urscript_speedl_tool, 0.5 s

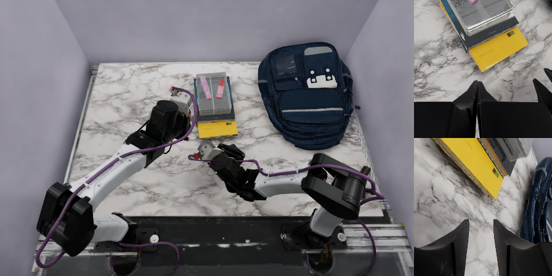R 76 881 451, -19 39 90, 54 -73 43, 33. L -65 784 495, 40 51 76, 90 -10 -41, 0. Camera 958, 0 87 49, 100 0 0

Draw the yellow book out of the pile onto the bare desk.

speedl(in_tool([-0.011, -0.042, 0.035, -0.04, -0.04, -0.48]), a=5) # right
rq_move(162) # right
speedl(in_tool([-0.045, 0.030, 0.085, -0.09, -0.25, 0.15]), a=5) # left
rq_move(255) # left
